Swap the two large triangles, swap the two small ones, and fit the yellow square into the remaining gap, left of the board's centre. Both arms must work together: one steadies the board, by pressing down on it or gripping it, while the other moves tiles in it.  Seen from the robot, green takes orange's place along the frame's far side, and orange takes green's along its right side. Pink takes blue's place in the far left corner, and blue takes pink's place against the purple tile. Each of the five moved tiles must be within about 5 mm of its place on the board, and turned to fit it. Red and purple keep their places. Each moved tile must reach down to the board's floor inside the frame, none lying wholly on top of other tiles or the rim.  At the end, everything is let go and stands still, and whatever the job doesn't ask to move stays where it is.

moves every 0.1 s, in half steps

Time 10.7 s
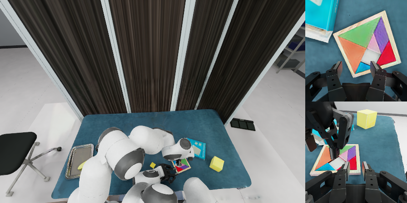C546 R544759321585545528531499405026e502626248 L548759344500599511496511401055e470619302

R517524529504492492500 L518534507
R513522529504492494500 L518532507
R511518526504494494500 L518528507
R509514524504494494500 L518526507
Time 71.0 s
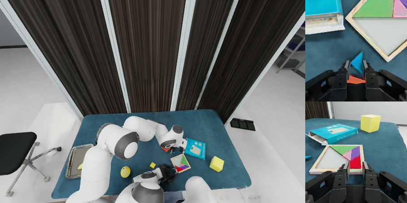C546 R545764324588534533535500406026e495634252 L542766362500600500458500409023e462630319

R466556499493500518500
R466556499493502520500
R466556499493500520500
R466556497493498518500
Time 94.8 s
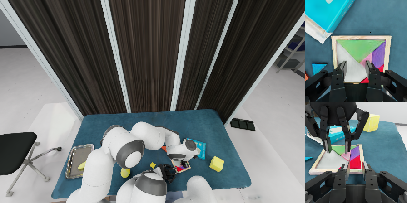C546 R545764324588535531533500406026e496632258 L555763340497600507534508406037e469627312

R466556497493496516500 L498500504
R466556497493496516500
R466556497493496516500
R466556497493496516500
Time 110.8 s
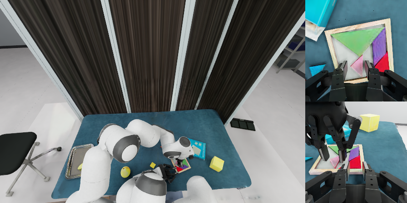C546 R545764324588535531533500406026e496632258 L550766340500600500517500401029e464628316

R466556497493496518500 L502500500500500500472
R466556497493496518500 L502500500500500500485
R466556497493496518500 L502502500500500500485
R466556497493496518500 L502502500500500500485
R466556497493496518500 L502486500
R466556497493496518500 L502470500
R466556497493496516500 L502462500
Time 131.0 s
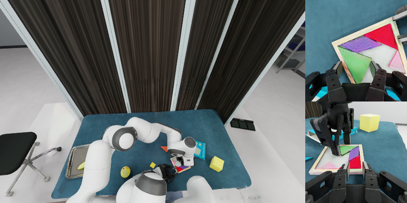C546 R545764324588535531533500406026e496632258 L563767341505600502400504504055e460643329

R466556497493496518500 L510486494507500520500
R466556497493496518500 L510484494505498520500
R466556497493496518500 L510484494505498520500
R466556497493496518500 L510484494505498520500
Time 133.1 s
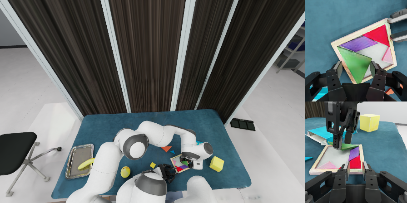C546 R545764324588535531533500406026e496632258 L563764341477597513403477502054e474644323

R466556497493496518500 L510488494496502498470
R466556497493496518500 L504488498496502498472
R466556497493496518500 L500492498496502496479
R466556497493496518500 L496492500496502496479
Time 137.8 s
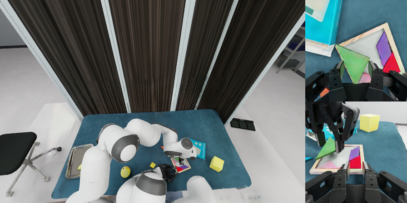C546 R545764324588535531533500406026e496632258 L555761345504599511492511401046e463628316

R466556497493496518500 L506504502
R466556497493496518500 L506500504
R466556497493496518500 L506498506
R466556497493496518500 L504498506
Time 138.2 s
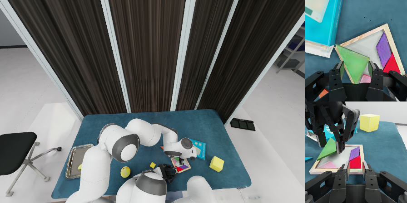C546 R545764324588535531533500406026e496632258 L555762345504599510492511401046e464628317

R466556497493496518500 L502498504
R466556497493496518500
R466556497493496518500
R466556497493496518500
R466556497493496518500 L498504498500498502490
R466556497493496518500 L498508498498496502490
R466556497493496518500 L498512498498492500490
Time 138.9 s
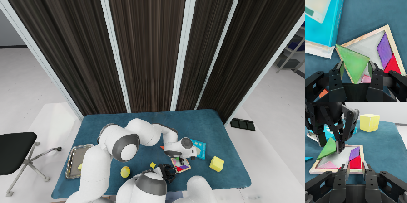C546 R545764324588535531533500406026e496632258 L556762345505599510493510401046e464629317

R466556497493496518500 L498516498496490500490
R466556497493496518500 L498518498498492500490
R466556497493496518500 L498520502
R466556497493496518500 L500516502
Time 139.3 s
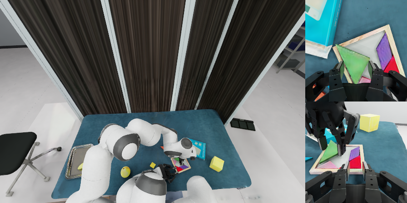C546 R545764324588535531533500406026e496632258 L555764345504600508496509400046e464630318

R466556497493496518500 L502510504
R466556497493496518500 L504506504
R466556497493496518500 L504502504
R466556497493496518500 L502500504
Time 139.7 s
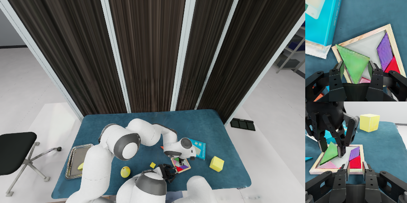C546 R545764324588535531533500406026e496632258 L555765345504600508496508400046e464631319

R466556497493496518500 L502500504
R466556497493496518500
R466556497493496518500
R466556497493496518500
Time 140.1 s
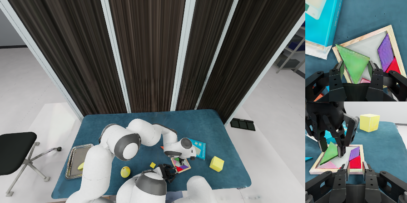C546 R545764324588535531533500406026e496632258 L555766345504600508497508400046e464631319

R466556497493496518500
R466556497493496518500
R466556497493496518500
R466556497493496518500
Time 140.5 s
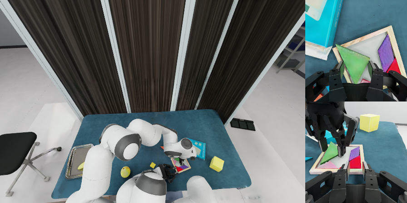C546 R545764324588535531533500406026e496632258 L556766345504600509497509400046e465631319

R466556497493496518500 L494498504
R466556497493496518500 L490498504
R466556497493496518500 L488498505
R466556497493496518500 L484498507
R466556497493496518500 L482496505
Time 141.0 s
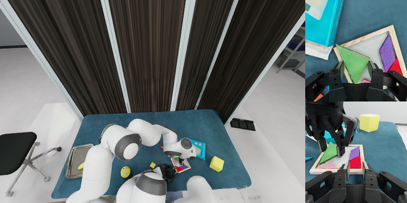C546 R545764324588535531533500406026e496632258 L555766346505599509497509400046e465631319

R466556497493496518500 L480494501
R466556497493496518500 L478494499
R466556497493496518500 L474494497
R466556497493496518500 L472494495
R466556497493496518500 L468494493
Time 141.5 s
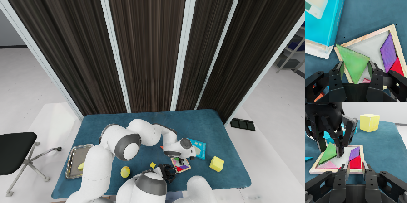C546 R545764324588535531533500406026e496632258 L555766346505599509497510401046e465631319

R466556497493496518500 L466494491
R466556497493496518500 L464496490
R466556497493496518500 L466496491
R466556497493496518500 L468496491
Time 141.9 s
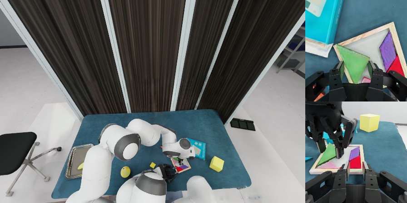C546 R545764324588535531533500406026e496632258 L554766346505599509496510401046e464630318

R466556497493496518500 L470496493
R466556497493496518500 L470496493
R466556497493496518500 L474496493
R466556497493496518500 L480496495
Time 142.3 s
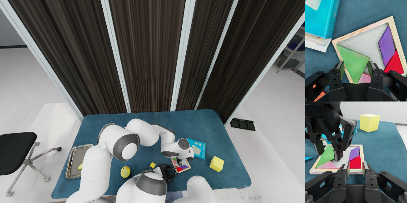C546 R545764324588535531533500406026e496632258 L552766345505599509497510401046e463629318

R466556497493496518500 L490496496
R466556497493496518500 L494496498
R466556495493496516500 L496498498
R466556495493496516500 L498498498
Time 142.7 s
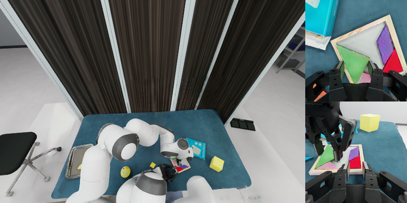C546 R545764324588535531533500406026e496632258 L551766345505599509497510401046e462629318

R466556495493498516500
R466556495493498518500
R466556495495498518500
R468556495495498518500
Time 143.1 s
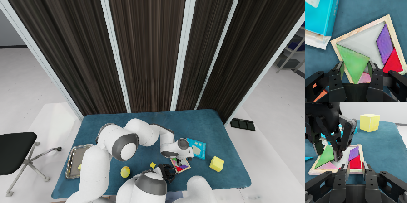C546 R545764324588535531533500406026e496632258 L551765345505599509497510401046e462628318

R468556495493498516500
R468556495493498516500
R468556495493498516500
R468556495493498516500
R468556495493498516500 L500502500
R468556495493498516500 L502502500498496500490
R468556495493498516500 L502504500
R468556495493498516500 L502504502498494500490
R468556495493498516500 L502504502498494500490
R468556495493498516500 L502504502
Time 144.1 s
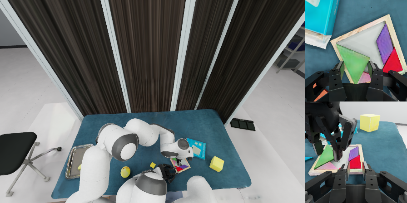C546 R545764324588535531533500406026e496632258 L550765345504599510497510401046e462628318

R468556495493498516500 L502504500
R468556495493498516500 L502504500
R468556495493498516500 L502504500
R468556495493498516500 L502504500
R468556495493498516500 L502504500
R468556495493498516500 L502504500
R468556495493498516500 L502504500498496500517
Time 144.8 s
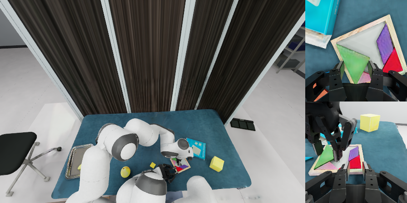C546 R545764324588535531533500406026e496632258 L550765345504599510498510400046e462628318

R468556495493498516500 L502504500498498500517
R468556495493498516500 L502504500498498500517
R468556495493498516500 L508502500498498498510
R468556495493498516500 L514480505
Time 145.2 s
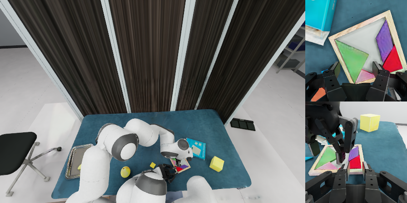C546 R545764324588535531533500406026e496632258 L549766344502600509499509400063e462628318

R468556495493498516500 L514462505
R468556495493498516500 L501456518
R468556495493498516500 L485456531498500498500
R468556495493498516500 L458466548496502502500
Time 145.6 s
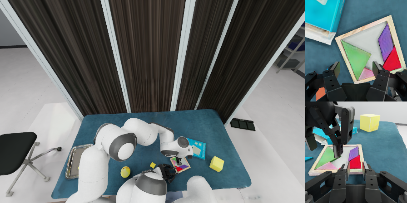C546 R545764324588535531533500406026e496632258 L549762347503600509501509400063e460627317

R468556495493498516500 L439476559492502502500
R468556495493498516500 L444484554492504502500
R468556495493498516500 L444492554492504502500
R468556495493498516500 L450496548492504502500
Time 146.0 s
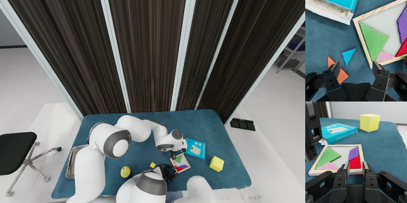C546 R545764324588535531533500406026e496632258 L539760356501600506502506400063e453625318

R468556495493498516500 L458498540492504502500
R468556495493498516500 L477498527492504500500
R468556495493498516500 L483500523494504498500
R468556495493498516500 L489502522494504498500
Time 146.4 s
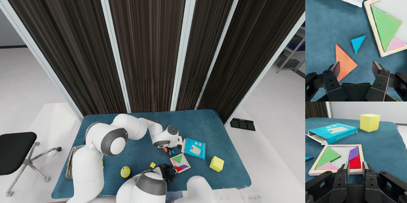C546 R545764324588535531533500406026e496632258 L532761361499600504502504400063e450625319

R468556495493498516500 L491504520494504498500
R468556495493498516500 L493506520494504498500
R468556495493498516500 L495506520494504498500
R468556495493498516500 L501506516494504496500
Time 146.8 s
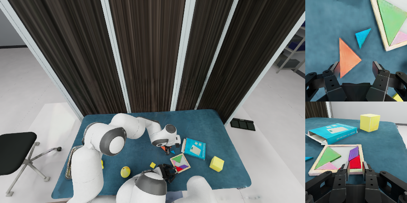C546 R545764324588535531533500406026e496632258 L529761363499600503502503400063e448625320

R468556495493498516500 L503508516494504496500
R468556495493498516500 L505510516494504496500
R468556495493498516500 L505514516494504496500
R468556495493498516500 L507514516494504496500
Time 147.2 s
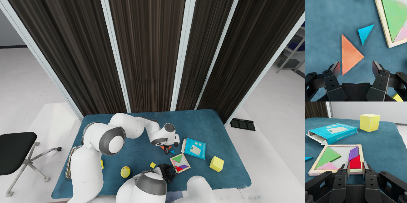C546 R545764324588535531533500406026e496632258 L527761365498600503502503400063e447625320

R468556495493498516500 L509514514494504496500
R468556495493498516500 L514514511494504496500
R468556495493498516500 L516514511494504496500
R468556495493498516500 L518514509494504496500
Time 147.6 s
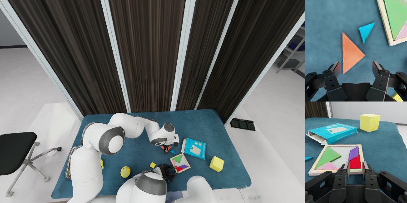C546 R545764324588535531533500406026e496632258 L526761365498600502502502400063e447626320

R468556495493498516500 L518514509494504496500
R468556495493498516500 L518512511494502496500
R468556495493498516500 L514510509
R468556495493498516500 L510508506
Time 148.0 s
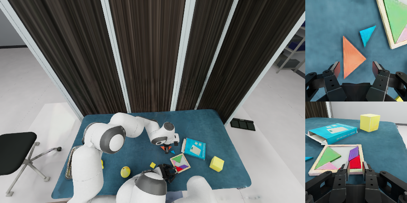C546 R545764324588535531533500406026e496632258 L528763366500600499501499400063e447628322

R468556495493498516500 L504502502
R468556495493498516500 L502498500
R468556495493498516500 L500494500
R468556495493498516500 L498494500
R468556495493498516500 L498494498
R468556495493498516500 L498494498
R468556495493498516500 L496494498
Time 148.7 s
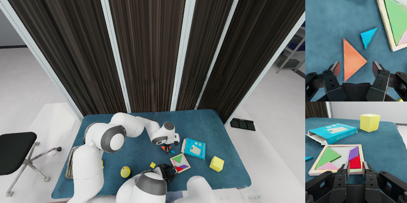C546 R545764324588535531533500406026e496632258 L529763366501600499501499400063e447629323

R468556495493498516500 L496494500
R468556495493498516500 L494494500
R468556495493498516500 L494494502
R468556495493498516500 L494494502
R468556495493498516500 L496494500
R468556495493498516500 L496496500
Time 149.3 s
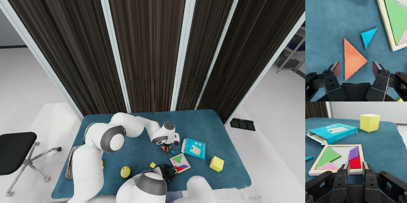C546 R545764324588535531533500406026e496632258 L529763367500600499501499400063e447629323

R468556495493498516500 L496498498
R468556495493498516500 L496502496
R468556495493498516500 L496502494
R468556495493498516500 L498502494
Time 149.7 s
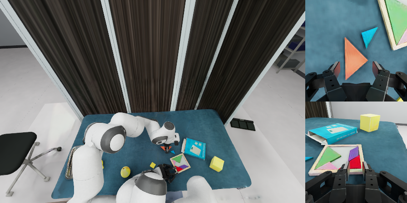C546 R545764324588535531533500406026e496632258 L528763367500600499501499400063e447628322

R468556495493498516500 L498502496
R468556495493498516500
R468556495493498516500
R468556495493498516500
R468556495493498516500
R468556495493498516500 L508506500500502498500
R468556495493498516500 L512512501
R468556495493498516500 L514516501500504498500
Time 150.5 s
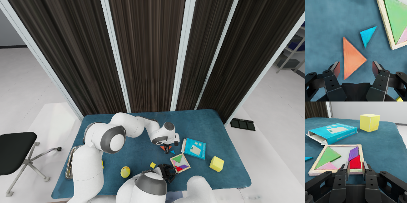C546 R545764324588535531533500406026e496632258 L528763366499600499500499400063e448628322

R468556495493498516500 L512522501
R468556495493498516500 L512526503
R468556495493498516500 L510524502
R468556495493498516500 L510524504
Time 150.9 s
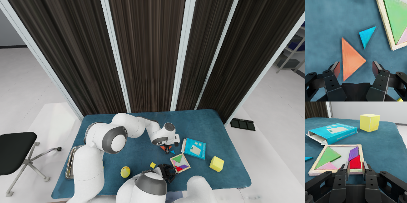C546 R545764324588535531533500406026e496632258 L528764366499600500500500400063e449628322

R468556495493498516500 L512524505
R468556495493498516500 L512524505
R468556495493498516500 L512526503
R468556495493498516500 L514526503
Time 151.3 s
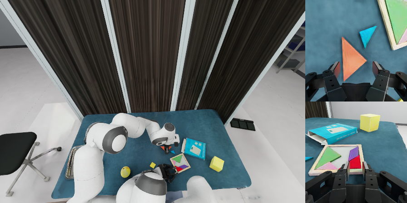C546 R545764324588535531533500406026e496632258 L528764366499600500500500400063e449628322

R468556495493498516500 L514524503
R468556495493498516500 L514524503
R468556495493498516500 L514522503
R468556495493498516500 L514522503
R468556495493498516500 L512522505
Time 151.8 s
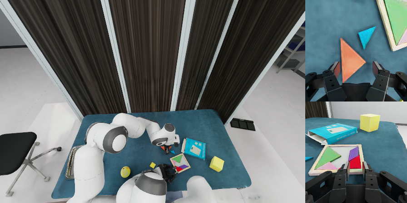C546 R545764324588535531533500406026e496632258 L529766365499600499499499400063e449629323

R468556495493498516500 L510518506
R468556495493498516500 L508510510
R468556495493498516500 L506502510
R468556495493498516500 L504498508
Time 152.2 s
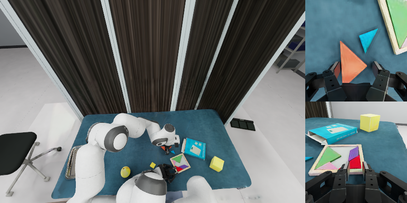C546 R545764324588535531533500406026e496632258 L530768366500600499499499400063e449631325

R468556495493498516500 L500496504
R468556495493498516500 L498494500
R468556495493498516500 L496494498
R468556495493498516500 L496494498
R468556495493498516500 L496496498
R468556495493498516500 L496496498
R468556495493498516500 L496496498
R468556495493498516500 L496496498
R468556495493498516500 L496496498
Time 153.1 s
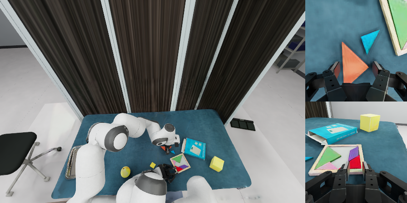C546 R545764324588535531533500406026e496632258 L530768366501600499499499400063e449632325

R468556495493498516500 L496496498
R468556495493498516500 L496496498
R468556495493498516500 L496496498
R468556495493498516500 L498496498
R468556495493498516500 L498498498
R468556495493498516500 L498498498
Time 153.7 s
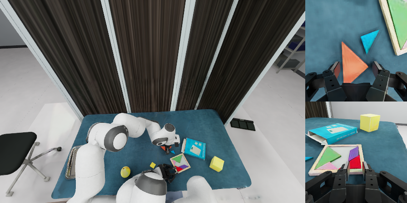C546 R545764324588535531533500406026e496632258 L530768366501600499499499400063e449632325

R468556495493498516500 L498498498502500502470
R468556495493498516500 L500498500502500502470
R468556495493498516500 L500498500502500502472
R468556495493498516500 L502500496500500500486
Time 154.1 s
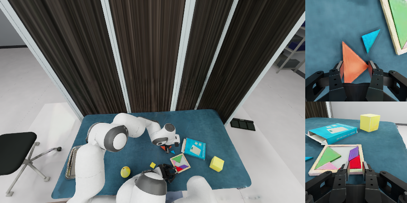C546 R545764324588535531533500406026e496632258 L530767367500600500499500400046e449632325

R468556495493498516500 L502502496500500500486
R468556495493498516500 L502500496500500500486
R468556495493498516500 L504484498
R468556495493498516500 L504468500
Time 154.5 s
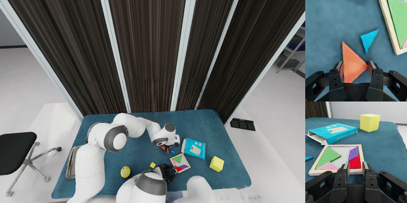C546 R545764324588535531533500406026e496632258 L530767366500600500499500400046e449631325

R468556495493498516500 L515460489498514500490
R468556495493498516500 L523456477496526498490
R468556495493498516500 L529464467494536498490
R468556495493498516500 L532474461490542496490
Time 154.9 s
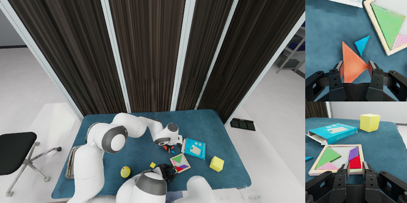C546 R545764324588535531533500406026e496632258 L534762364500600501487501401046e449629323

R468556495493498516500 L532482459490542496490
R468556495493498516500 L532488461488542495490
R468556495493498516500 L546490452486554493490
R468556495493498516500 L559494441484568491490
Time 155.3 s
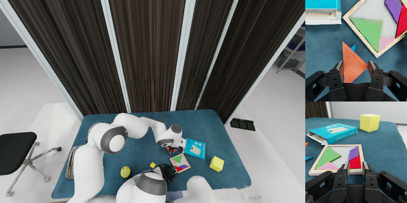C546 R545764324588535531533500406026e496632258 L539759358499600499463499407046e450629322

R468556495493498516500 L563500441482564489490
R468556495493498516500 L560508447482556489490
R468556495493498516500 L554514456482548489490
R468556495493498516500 L552516464484544489490
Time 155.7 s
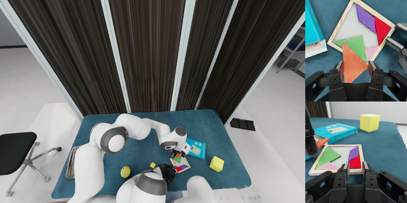C546 R545764324588535531533500406026e496632258 L545757349500600496438497421046e451630323

R468556495493498516500 L564518459485556487490
R468556495493498516500 L578520449483568485490
R468556495493498516500 L584524448485570483490
R468556495493498516500 L586530452485566483490
